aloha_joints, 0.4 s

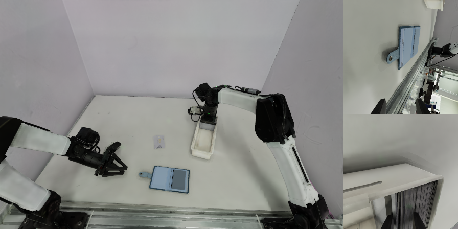R joints 30 139 120 -53 18 -47, 494 -174 63, 41 -12 -91, 87 -25 43, 20. L joints -12 85 25 -13 61 -20, 179 211 65, -6 -88 -47, -2 -47 88, 34. Camera -183 19 664, 76 0 -65, 2 -100 2
[-0.210, 1.476, 0.430, -0.220, 1.060, -0.358, 0.36, 0.527, 2.420, 2.086, -0.933, 0.319, -0.812, 0.21]

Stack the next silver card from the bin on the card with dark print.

[-0.210, 1.476, 0.430, -0.220, 1.060, -0.358, 0.36, 0.529, 2.413, 2.096, -0.951, 0.324, -0.812, 0.10]
